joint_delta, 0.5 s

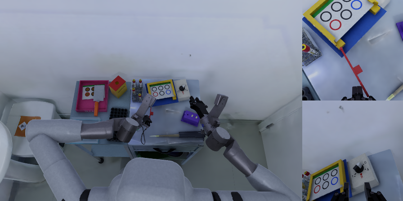R joints 1 67 -22 -131 95 3 -39, 468 -209 162, 88 25 -40, 2 -87 -49, 27. L joints -86 40 99 -125 -126 26 61, 390 25 104, 48 -31 -82, -55 -84 -1, 0. Camera 30 -1 1134, 40 1 -92, 2 -100 0

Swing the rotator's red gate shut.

R500500500500500500500501 L513335479621465476538500
